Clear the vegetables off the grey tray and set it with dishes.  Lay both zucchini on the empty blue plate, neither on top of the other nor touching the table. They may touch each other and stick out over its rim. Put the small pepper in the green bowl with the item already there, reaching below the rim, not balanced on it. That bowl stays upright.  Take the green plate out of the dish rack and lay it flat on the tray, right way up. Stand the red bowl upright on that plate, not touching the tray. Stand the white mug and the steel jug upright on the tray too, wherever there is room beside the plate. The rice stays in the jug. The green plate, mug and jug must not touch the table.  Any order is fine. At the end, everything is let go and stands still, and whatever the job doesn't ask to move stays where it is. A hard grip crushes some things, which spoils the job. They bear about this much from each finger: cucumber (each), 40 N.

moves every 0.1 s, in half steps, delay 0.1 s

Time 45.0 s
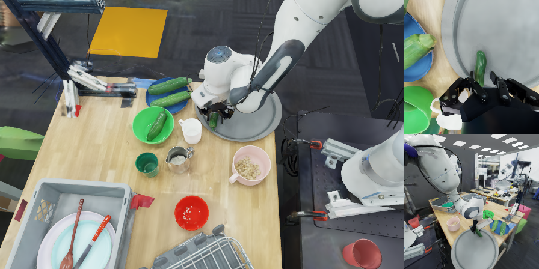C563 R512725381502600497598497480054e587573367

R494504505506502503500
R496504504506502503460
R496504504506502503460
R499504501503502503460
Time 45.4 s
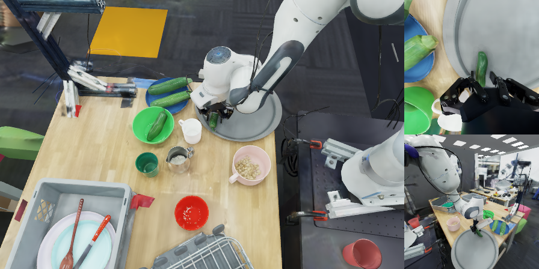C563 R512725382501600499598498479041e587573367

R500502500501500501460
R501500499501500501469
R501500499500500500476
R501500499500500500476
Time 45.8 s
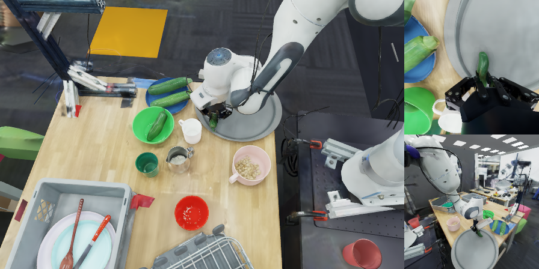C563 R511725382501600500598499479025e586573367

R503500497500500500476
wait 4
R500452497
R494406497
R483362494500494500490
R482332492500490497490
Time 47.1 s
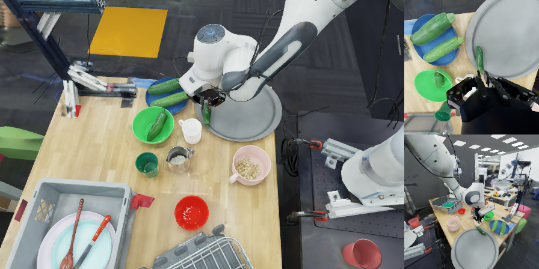C563 R501698380499600503599502487010e592562360

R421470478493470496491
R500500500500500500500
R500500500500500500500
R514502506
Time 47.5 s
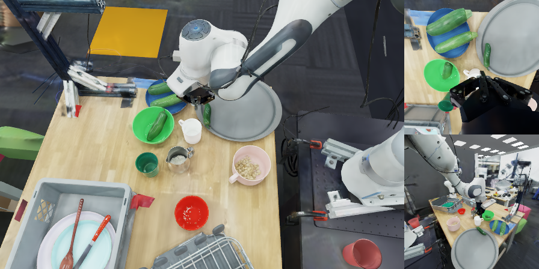C563 R495696378499600503600501493000e591562358

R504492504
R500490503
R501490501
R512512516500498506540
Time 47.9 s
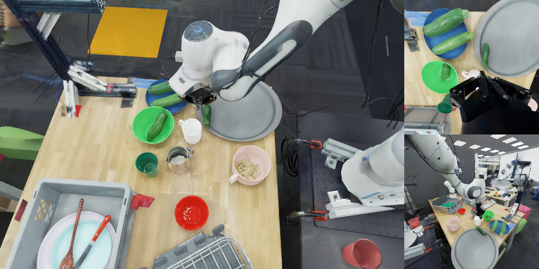C563 R496696378499600503600501493000e591562359

R523536528500498514540
R537558539499496517540
R545574542497496517538
R543578537495496521528
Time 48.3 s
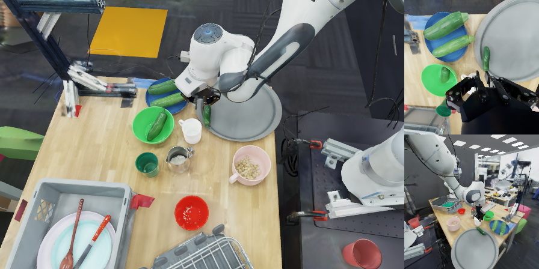C563 R499703383492600504599508493032e592564361

R533576532494494525519
R525576526495494521509
R519578523495494515500
R507570516497494508500
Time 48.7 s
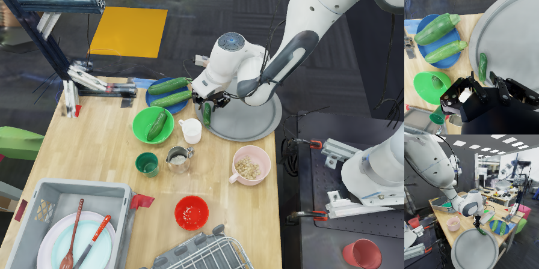C563 R504714387481598502598519493051e592569367

R495560510498496504500
R486544508
R480532511
R478518512
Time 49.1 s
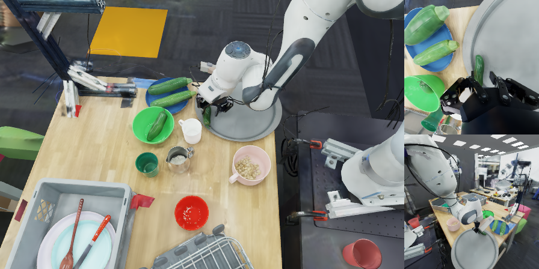C563 R506722387480598501598520494050e591573370

R483510514
R485506514
R488504514
R490506512501500501460
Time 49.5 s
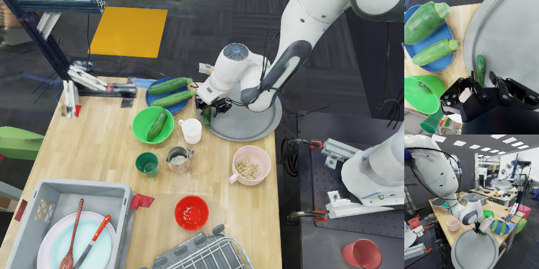C563 R505722387480598501598520495050e589574370

R488506511501500501460
R490506510500500500460
R491504505500500500463
R497504503500500500474
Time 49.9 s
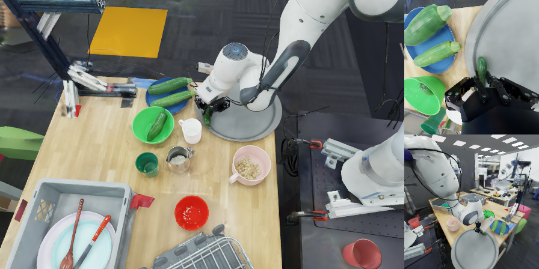C563 R504723389479598501598521495025e589575371

R499502501500498500476
R500502500499498499476
R500502500499500499476
hold
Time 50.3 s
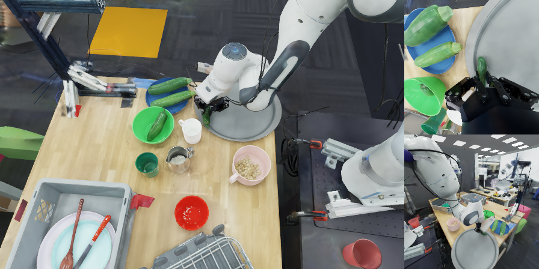C563 R503723389479598502598521495025e589576371

hold
hold
hold
R503456497
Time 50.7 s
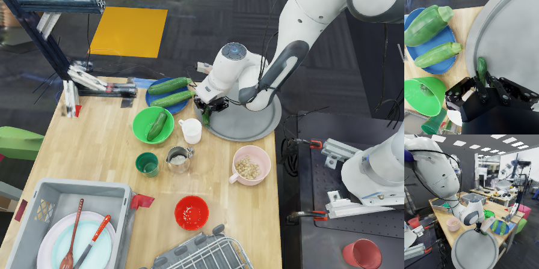C563 R503723389479598502598521495025e590575371

R503410497
R500368497500498500490
R503338497
R492348486503490494490
